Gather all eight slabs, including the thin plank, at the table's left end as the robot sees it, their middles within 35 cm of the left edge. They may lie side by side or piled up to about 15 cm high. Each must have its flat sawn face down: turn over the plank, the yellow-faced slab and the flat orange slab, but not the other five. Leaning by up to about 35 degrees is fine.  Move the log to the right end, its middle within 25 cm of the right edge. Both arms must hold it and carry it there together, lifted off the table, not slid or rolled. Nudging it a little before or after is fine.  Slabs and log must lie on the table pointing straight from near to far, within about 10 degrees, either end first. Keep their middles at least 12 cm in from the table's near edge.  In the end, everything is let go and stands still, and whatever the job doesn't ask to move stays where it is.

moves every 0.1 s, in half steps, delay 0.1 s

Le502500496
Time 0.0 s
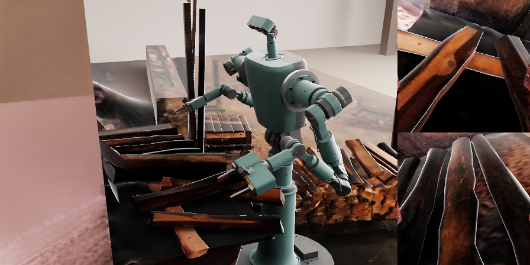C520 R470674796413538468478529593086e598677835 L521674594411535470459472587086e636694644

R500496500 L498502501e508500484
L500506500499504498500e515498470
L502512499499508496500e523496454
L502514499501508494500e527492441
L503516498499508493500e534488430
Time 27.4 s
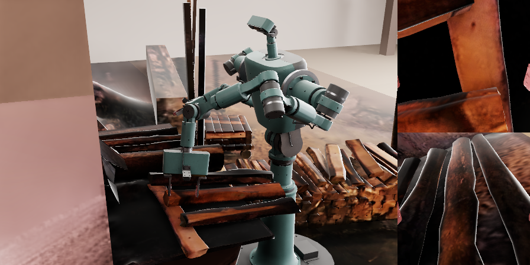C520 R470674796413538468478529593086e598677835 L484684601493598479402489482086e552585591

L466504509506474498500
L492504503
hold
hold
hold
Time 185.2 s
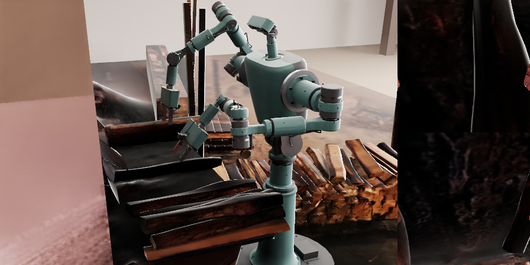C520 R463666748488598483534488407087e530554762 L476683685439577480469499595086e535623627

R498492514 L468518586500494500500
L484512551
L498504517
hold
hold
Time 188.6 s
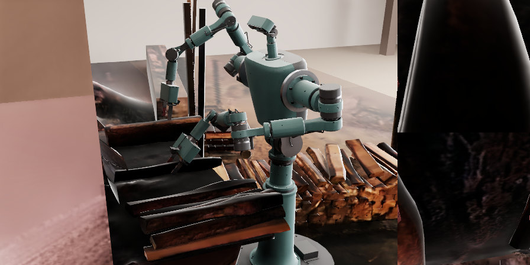C520 R462664753488598483533488406087e530551766 L469703695440577480468500595086e536632641

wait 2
L499502498500500500460
L500502500500500500460
L500500500500500500460
L500500500500500500460
L500500500500500500460
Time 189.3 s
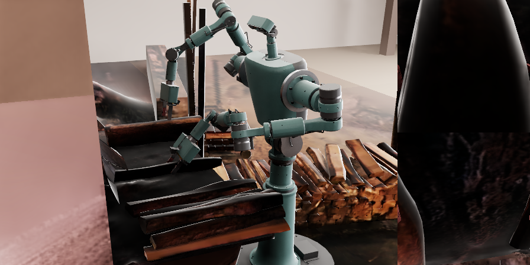C520 R462664753488598483533488406087e530551766 L468703695439577480468499595081e536632641

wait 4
L500490500
L500482500
L506474488
L510468477500500500460
L518480458498498501460
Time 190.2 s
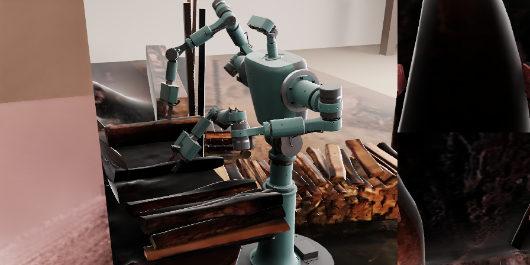C520 R462664753488598483533488406087e530551766 L470699694440578480468500595075e535631639

L527492443498496501460
L530496435500496500460
L529494436501496502460
L528494435
L529494436500496500490
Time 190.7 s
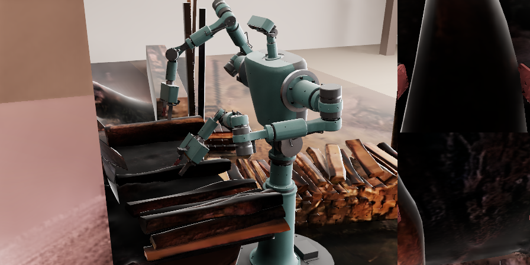C520 R462664753488598483533488406087e530551766 L478697679440577478465499594073e536630624

L529494436e509486444
L529494436498496501490e511484446
L516496465
L500498490
L497496500
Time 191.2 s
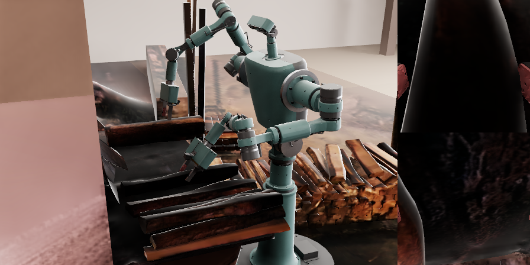C520 R462664753488598483533488406087e530551766 L484697666441577476462500593073e538628611

hold
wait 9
L502474493
L506448485
L507440477
L508442471
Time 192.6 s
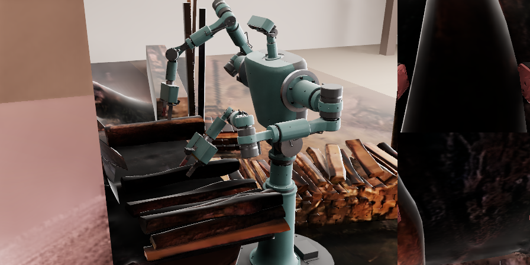C520 R462664753488598483533488406087e530551766 L485689664441577476463500593073e539625608

L515456458
L519468444
L524484433
L527496431500498500490
L528500432e537488437
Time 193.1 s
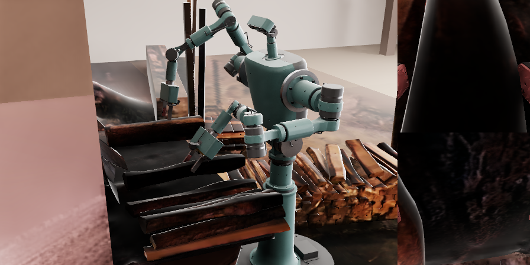C520 R462664753488598483533488406087e530551766 L490680651441577476463500593073e544619595

L528500432e542488437
L524498430
L526500429500496500490
L527502431
L528502429
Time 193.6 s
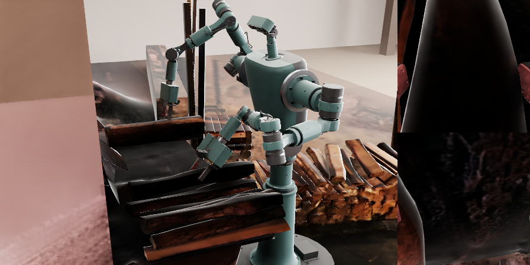C520 R462664753488598483533488406087e530551766 L497680632441577475461500592073e556619579

L523516439
L519530450
L512536473
L504538492
L500530500
